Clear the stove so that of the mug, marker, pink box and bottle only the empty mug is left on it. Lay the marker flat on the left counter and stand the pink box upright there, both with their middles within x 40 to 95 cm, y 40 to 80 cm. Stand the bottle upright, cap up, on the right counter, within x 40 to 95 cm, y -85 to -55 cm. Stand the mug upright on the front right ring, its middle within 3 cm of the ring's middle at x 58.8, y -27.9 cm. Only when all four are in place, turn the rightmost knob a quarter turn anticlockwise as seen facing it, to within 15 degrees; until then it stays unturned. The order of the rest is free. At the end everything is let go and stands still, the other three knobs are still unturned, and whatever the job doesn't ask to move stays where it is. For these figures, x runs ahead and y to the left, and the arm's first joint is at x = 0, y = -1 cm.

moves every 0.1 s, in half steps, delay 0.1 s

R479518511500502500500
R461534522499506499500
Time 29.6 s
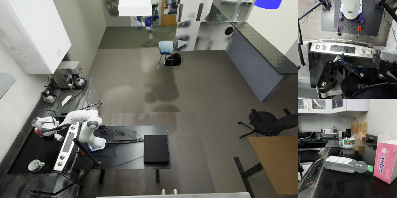C549 R253876444511599510510509401089e362812461

R426564543496514499500
R397588563494520497500
R378606578493526496500
R371614583494530495500
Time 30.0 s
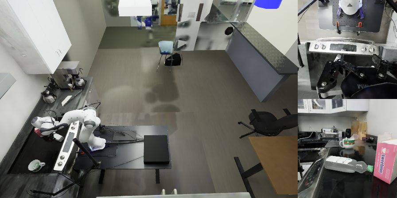C549 R244884449511599507503506400089e355808460

R369618584494532495500
R368616583494534495500
R368612583495536493500
R365608583495536493500
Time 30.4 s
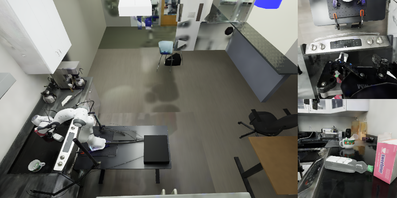C549 R227902461514599500488502401089e334803459

R364610581497534494500
R362612580497534494500
R362614577497530497500
R359616575497528497500
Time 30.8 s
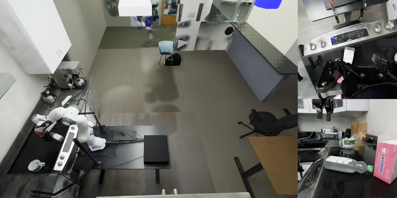C549 R210918473516599496473501404089e309803462

R360614573499524499500
R363612570499522499500
R382592558499518499500
R400574547499514499500
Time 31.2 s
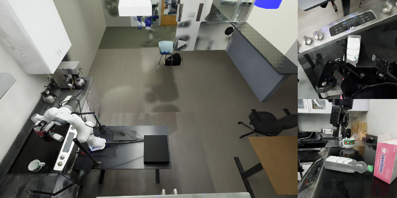C549 R193935484517598494464501407089e286810467

R431542529499510501500
R454518515499506501500
R471500506500506503500
R480492501
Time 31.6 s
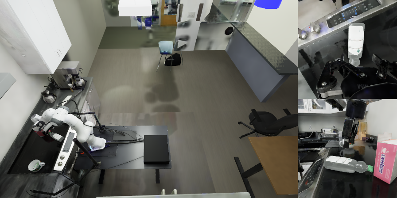C549 R185944489518598493461501408089e275817470

R486490501
R490492499
R493494499
hold
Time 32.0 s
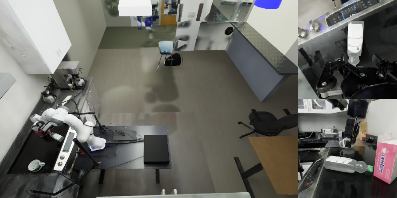C549 R183943489516598493460501408089e274818470

hold
hold
hold
hold
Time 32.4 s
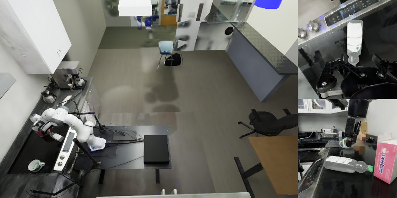C549 R183942489516598493459500409089e274818470

R510528498
R514556497
R520592493
R521618492
R519616491
R517600491
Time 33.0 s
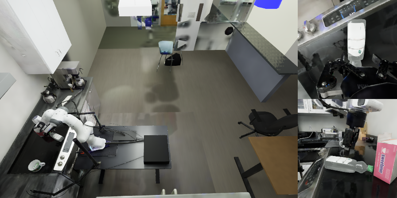C549 R185954488518598493458501409089e270821470

R511572491
R507548493499496504500
R504530493499496504500
R504522493499496504500
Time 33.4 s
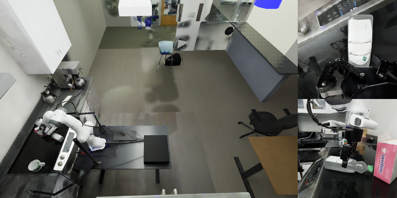C549 R187965488518598493458501409089e266825471

R501512493499496504500
R501508493499496507500
R501506493499496507500
R503504494499494504500
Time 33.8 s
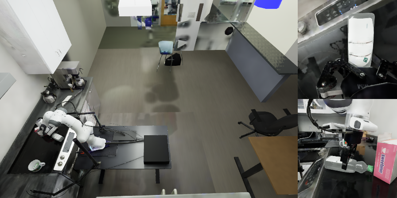C549 R187967488518598493457501410089e265826471

R504504493499494504500
R504502493499494504500
R504502496499494504500
R506500497
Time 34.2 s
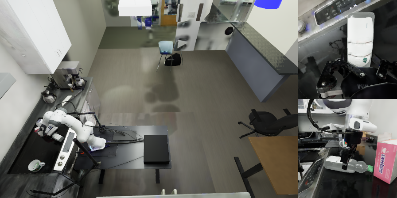C549 R187968487517598493458501409089e265826471

R506496500
R503494500
R501492501
R501492501
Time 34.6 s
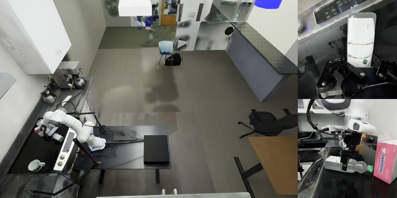C549 R187969487516598493460500408089e265826471

R501492501
R503496500
hold
hold
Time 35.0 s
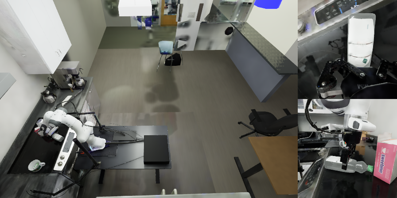C549 R187967487516599493460500408089e266825471

hold
hold
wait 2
R499502501500502500460
R500502500500502500460
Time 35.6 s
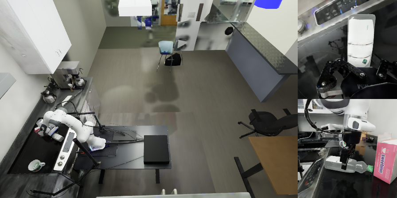C549 R188967487516598493460500408088e266825471

R499502501501500499460
R499502501501500499460
R499502501501500499460
R500502500501500499460
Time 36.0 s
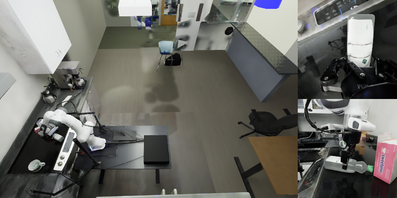C549 R187967487516599493459499409066e266825471

R500478500501500499460
R500452500501500499460
R500422500
R500398500
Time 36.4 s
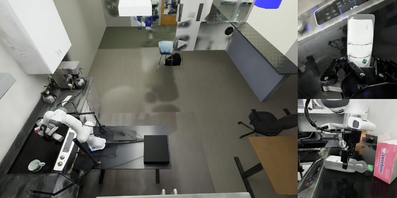C549 R187966487515599492459499409066e267824471

R501412501
R504438501
R507468504
R510490504
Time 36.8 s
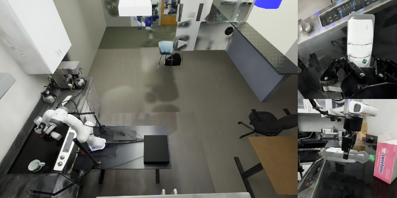C549 R186955486514599492460498408066e271820470

R510498504
R510498504
R506496505
R503496506
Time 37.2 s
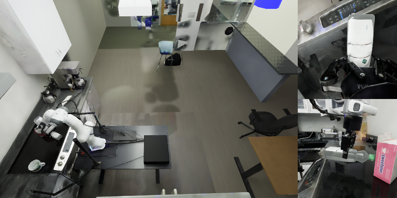C549 R187954486515598492460499408066e272820470

R502496504
R500496500
R499496499
R499496499
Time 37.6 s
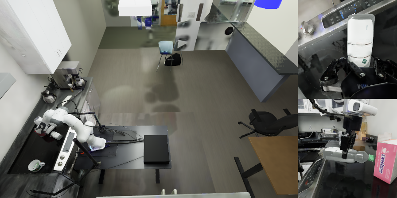C549 R188954487516598493460500409066e272820470

R499496501
hold
hold
hold
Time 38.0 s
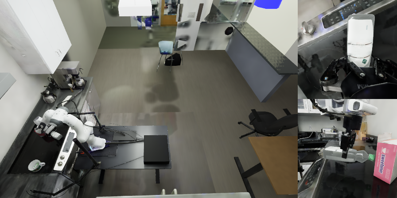C549 R187954487516598493459500409066e272819470

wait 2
R514480518
R529460537499498499490
R551424571497492500490
R571396594496486499490
R583376614493480502490
